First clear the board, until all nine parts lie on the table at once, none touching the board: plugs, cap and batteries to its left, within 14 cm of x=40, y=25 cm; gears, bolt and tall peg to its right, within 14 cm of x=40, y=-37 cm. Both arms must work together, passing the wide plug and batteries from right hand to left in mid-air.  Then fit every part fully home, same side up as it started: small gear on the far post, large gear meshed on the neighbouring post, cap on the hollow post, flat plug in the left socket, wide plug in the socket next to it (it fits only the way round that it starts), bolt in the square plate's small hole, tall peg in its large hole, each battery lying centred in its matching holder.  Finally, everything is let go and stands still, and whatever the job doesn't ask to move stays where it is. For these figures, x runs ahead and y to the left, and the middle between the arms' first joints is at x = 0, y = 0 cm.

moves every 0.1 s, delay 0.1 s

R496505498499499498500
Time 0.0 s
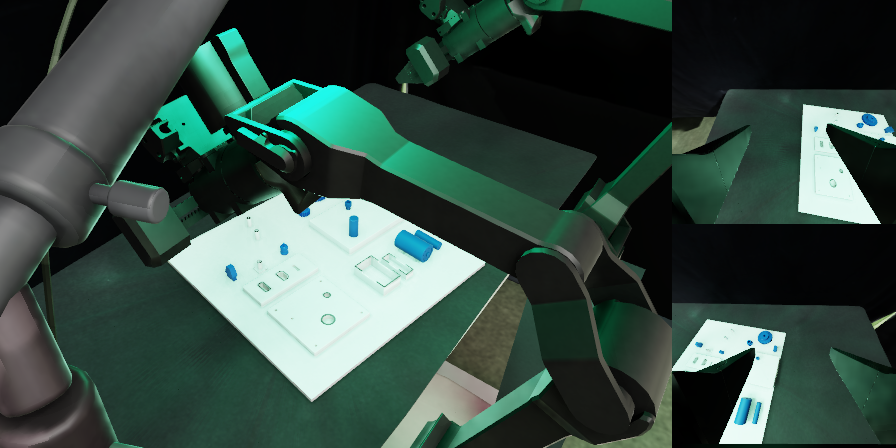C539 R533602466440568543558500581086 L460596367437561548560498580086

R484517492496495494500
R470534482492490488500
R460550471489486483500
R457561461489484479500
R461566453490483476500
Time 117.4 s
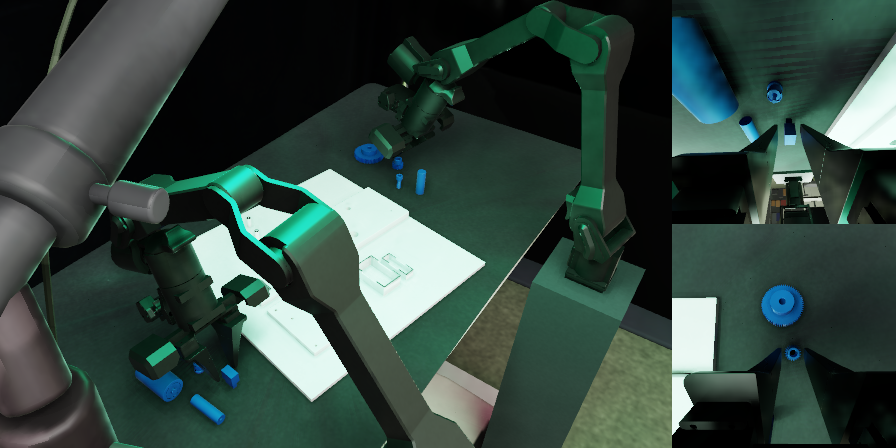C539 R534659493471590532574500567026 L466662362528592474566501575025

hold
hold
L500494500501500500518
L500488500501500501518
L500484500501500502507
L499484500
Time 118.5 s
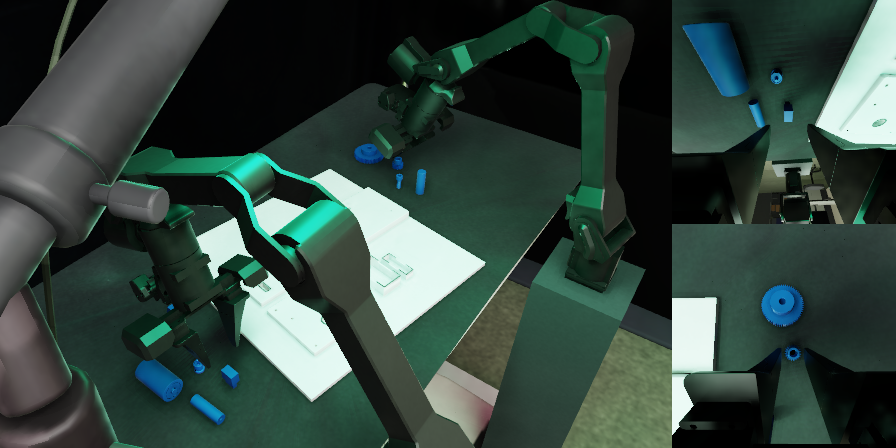C539 R534659493471590532574500567026 L465653362526594476566501575042

hold
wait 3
L499501500501500502500
L495503500504500504500
L488505500507498507500
L483507501511497510500
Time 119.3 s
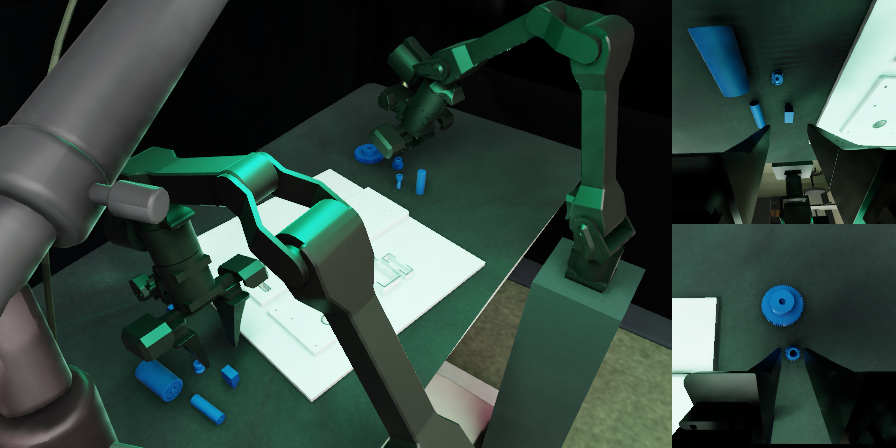C539 R534659493471590532574500567026 L464653361523595479566501575042

L479507501513497513500
L476506500514498515500
L473504499514498517500
L473501498514498517500
L475498496513498517500
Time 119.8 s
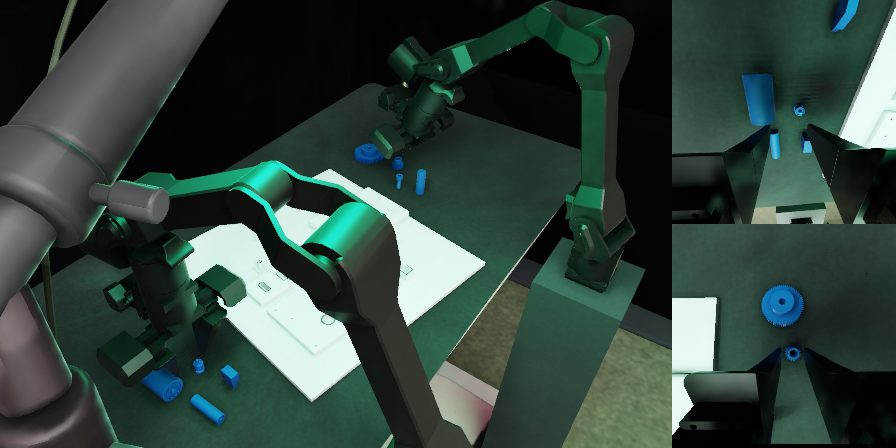C539 R534659493471590532574500567026 L453657361500600502562499578042

L477496496512498516500
L482495495509498514500
L487495496507499511500
L492497498504499507500
L497499500502500503500
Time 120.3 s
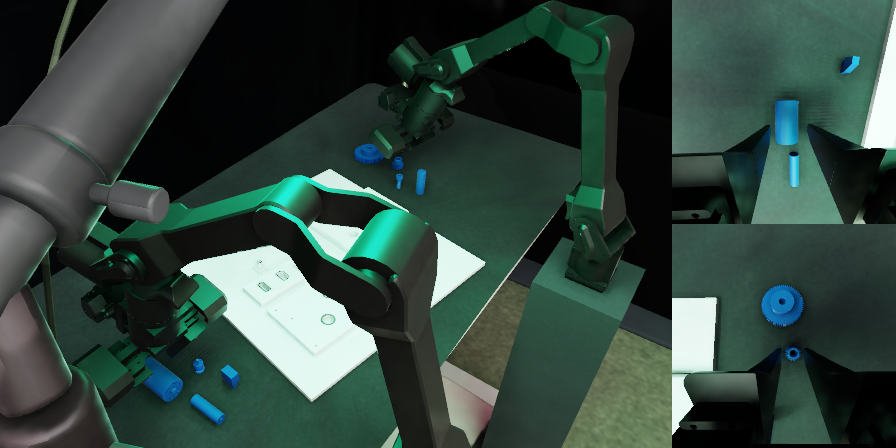C539 R534659493471590532574500567026 L444655359477596517560500580042

hold
hold
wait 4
L500506500
L499511500
L499514500
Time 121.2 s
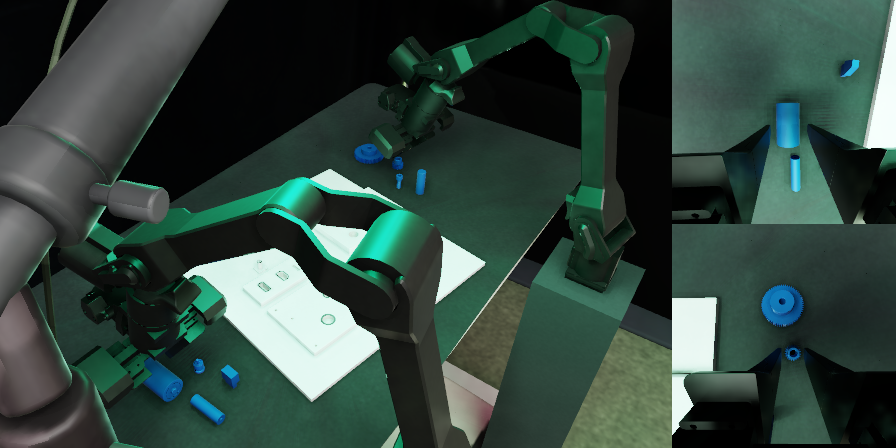C539 R534659493471590532574500567026 L444656359475595519560500580042

L499513500
L500512500
L500511500
L500508500
L500506500
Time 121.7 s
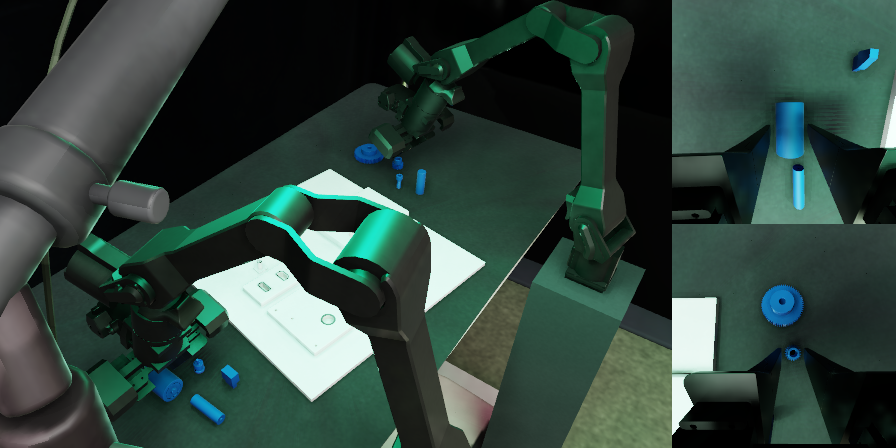C539 R534659493471590532574500567026 L444662359475595519560500580042

L500503500500500500460
L500502500499500500460
L500501500499500500471
L499500500500499500472
L500500499500499500472
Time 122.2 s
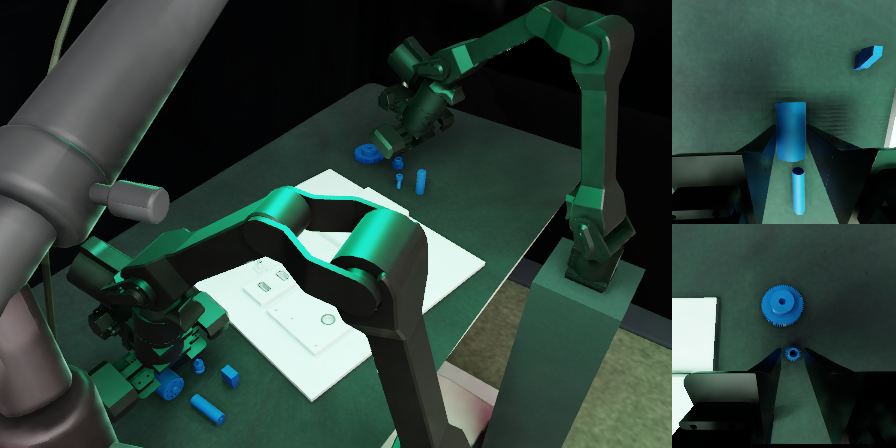C539 R534659493471590532574500567026 L444663359475595519560500580028

L500500499500500500472
L500494499
L500488500
L500485500
L500485500
L500485500
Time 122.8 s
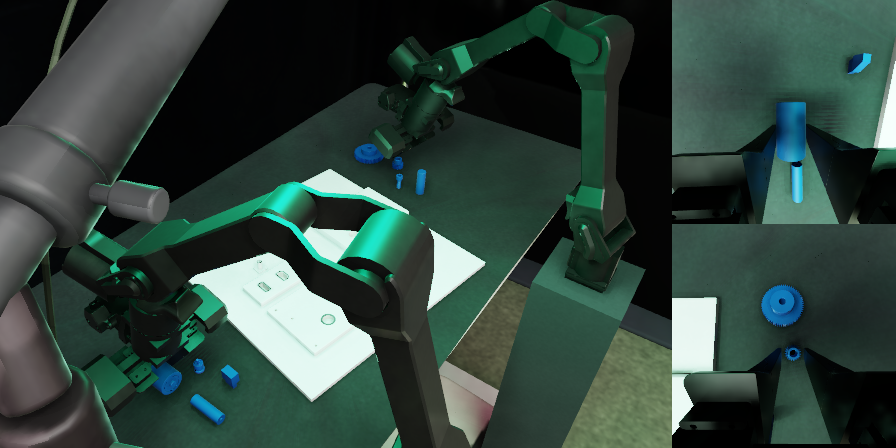C539 R534659493471590532574500567026 L444659359476595518560500580028

L500489500
L499495500
hold
hold
hold
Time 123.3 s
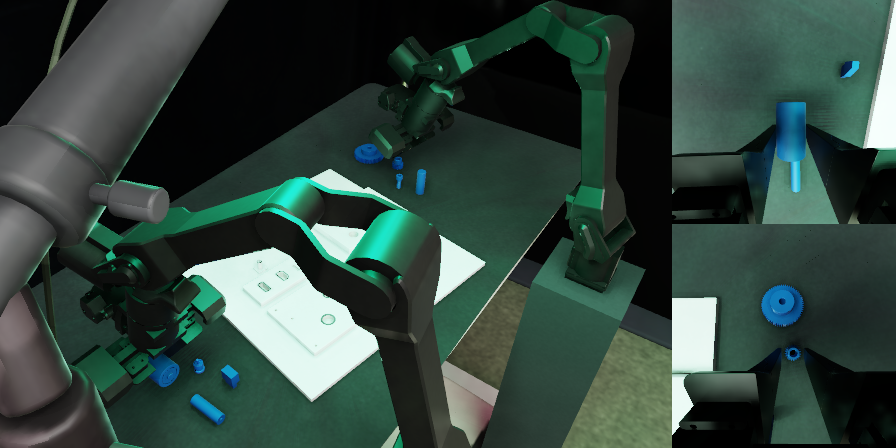C539 R534659493471590532574500567026 L443656359475595519560500580028

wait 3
L502500503
L509500514500501499490
L519501529
L529500541500503498490
L538500550499503498490
L547499554499504499490
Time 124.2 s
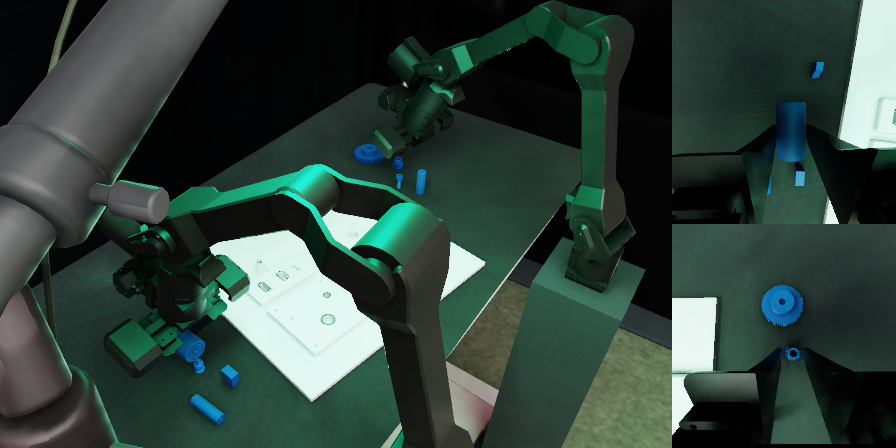C539 R534659493471590532574500567026 L452656372478596519562499578028

L558499556500504499490
L566500553500504499490
L572499550500504499490
L574499542500504500490
L574499535501504501490
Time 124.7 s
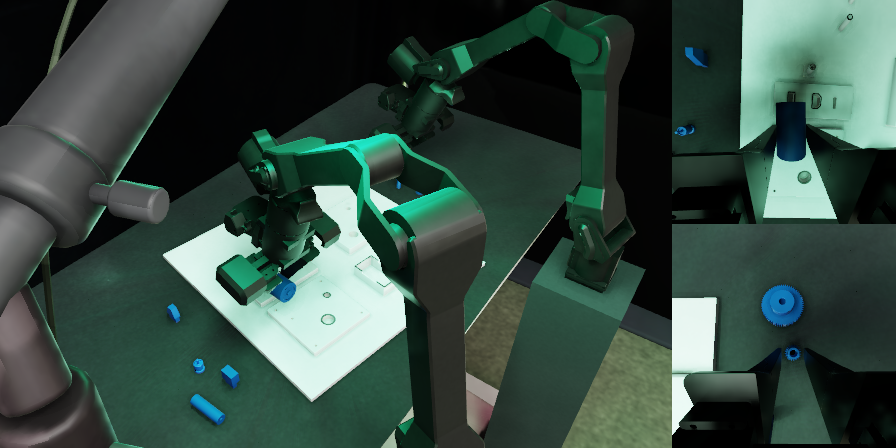C539 R534659493471590532574500567026 L483655397480596519568500574028

L571499526501504501490
L564499518501503500490
L554498512501503500490
L540498507
L523499503
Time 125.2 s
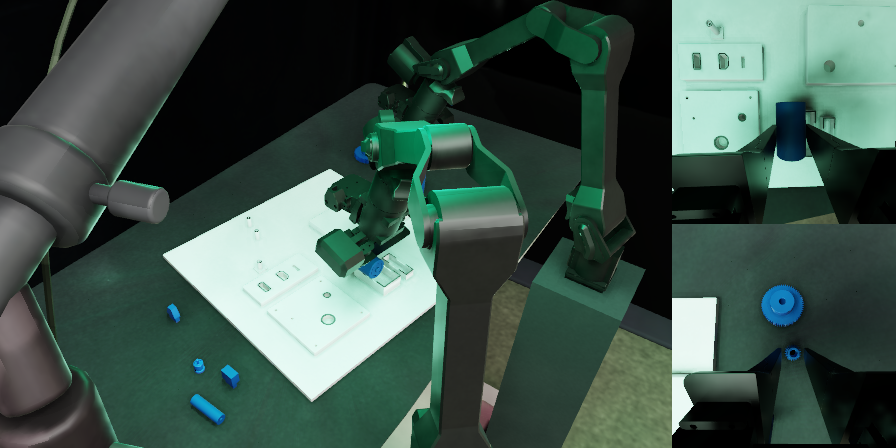C539 R534659493471590532574500567026 L514654408480595522572500569028

L509500501
hold
hold
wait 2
L499503500501501501490
L500506499
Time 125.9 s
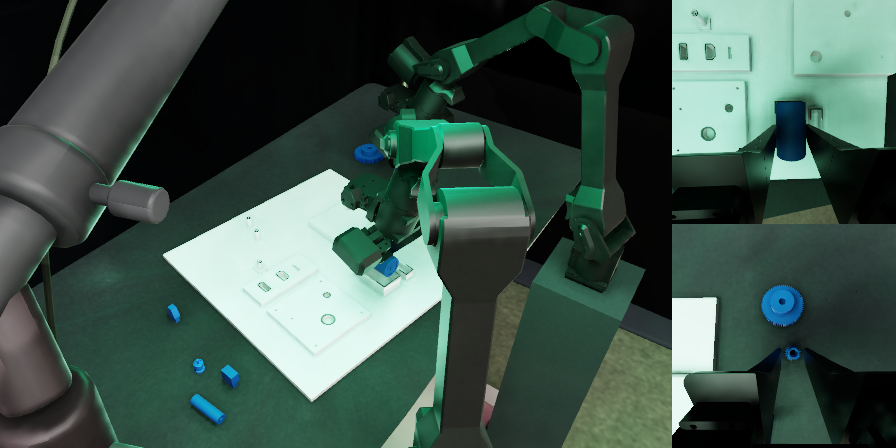C539 R534659493471590532574500567026 L518654408479595522572500569028

L500507500
L500506500
L500507501
L500509500
L500509500
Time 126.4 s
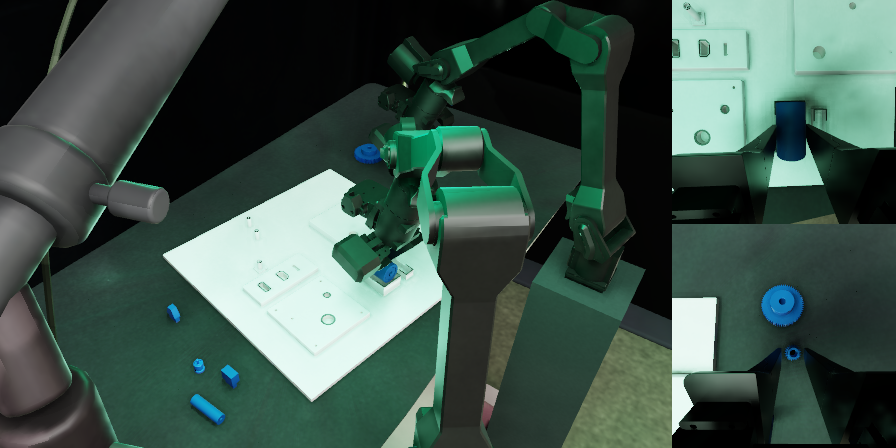C539 R534659493471590532574500567026 L518658408479595523573500569028

L500509500
L500505500500500500514
L500502499499500500509
L500501500500500500509
hold
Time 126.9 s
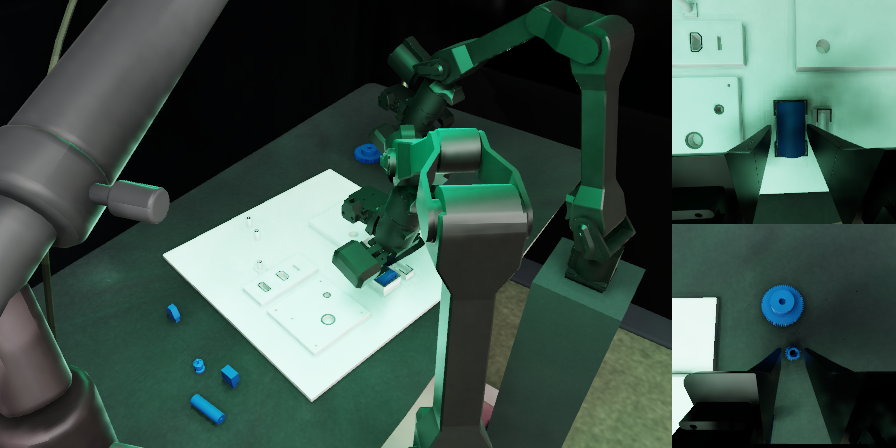C539 R534659493471590532574500567026 L518660408479595523573500569038

hold
hold
hold
L500494500
L500488500
L500485500
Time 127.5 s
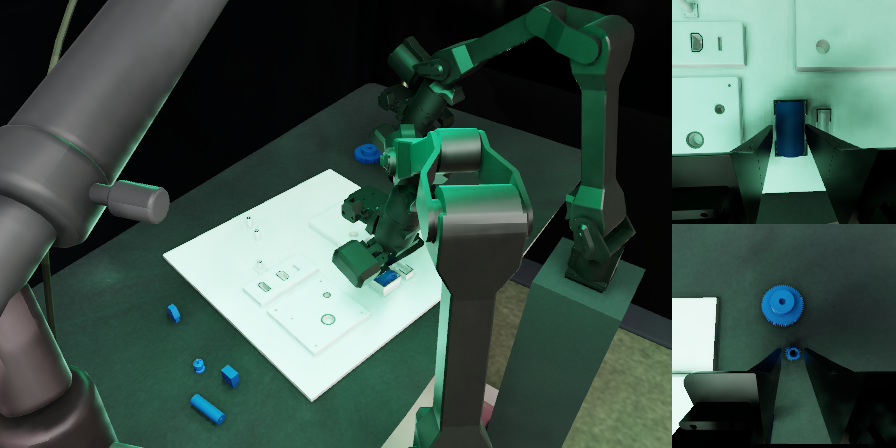C539 R534659493471590532574500567026 L518659408479595522573500569036

L500484500
L500487501
L500493501
L500498500
hold
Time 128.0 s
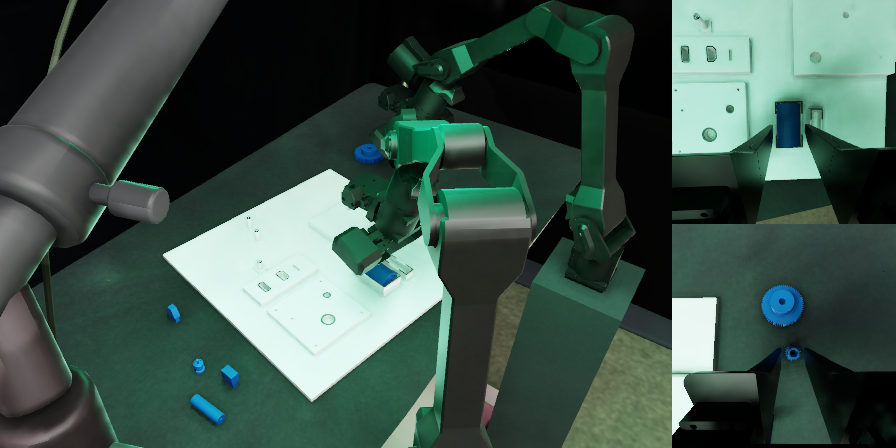C539 R534659493471590532574500567026 L518654408479595523573500569036

hold
L496499499
L485500495499499500500
L469501488499498500500
L455502481499497499500
L445504472498497499500
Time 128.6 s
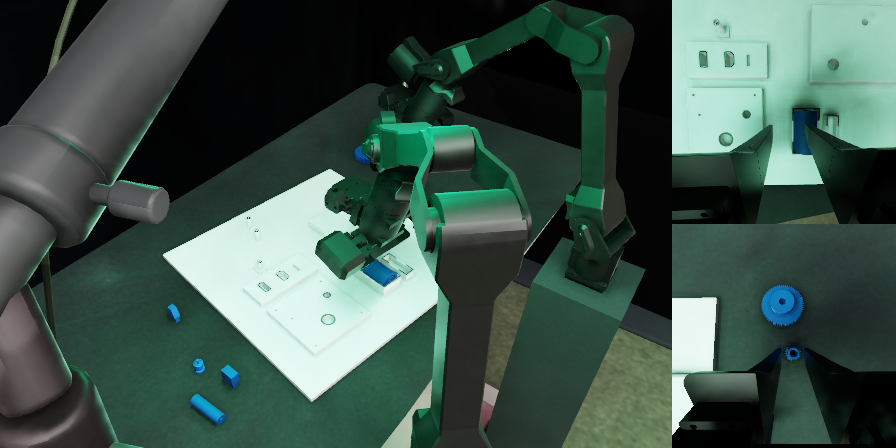C539 R534659493471590532574500567026 L510654405478595521571501570036

L439503464499496499500
L438504456499496499500
L439505449499496500500
L444505443500496500500
L452505440500496500500
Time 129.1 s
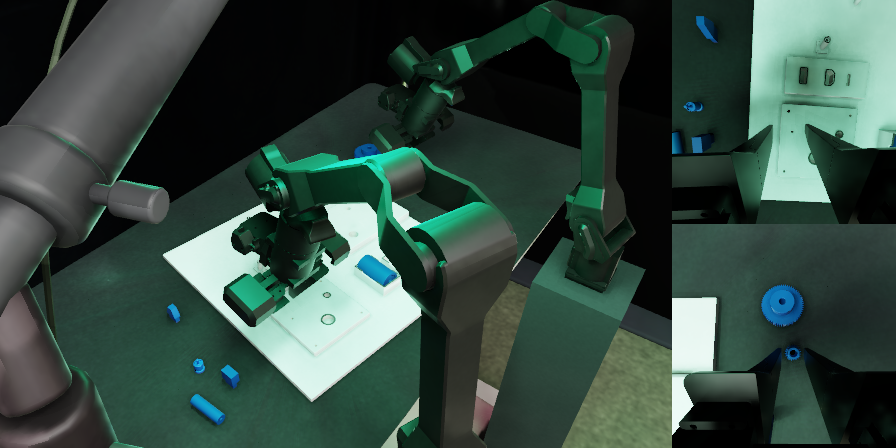C539 R534659493471590532574500567026 L480656384479596518566501575036

L459504439500496501500
L468504442501496501500
L476503448501497502500
L483503457501498502500
L490503468
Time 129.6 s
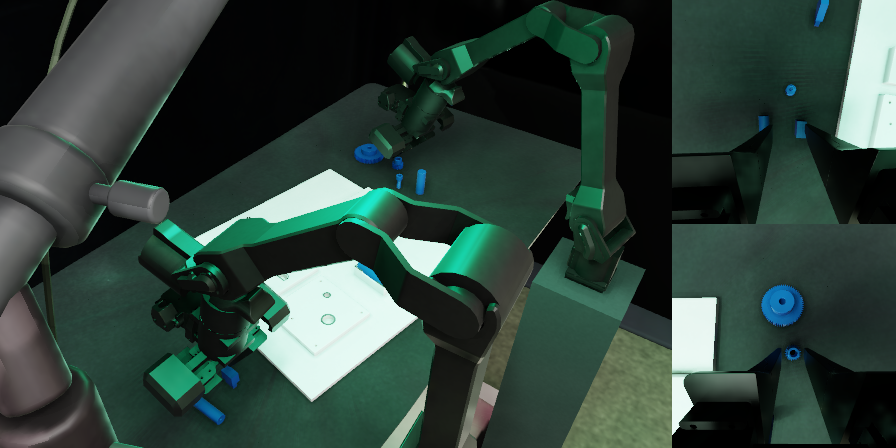C539 R534659493471590532574500567026 L463658356476596518560500580036

L495501481500499501500
L498500493
hold
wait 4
L499506500500499500491
L500512499500499500491
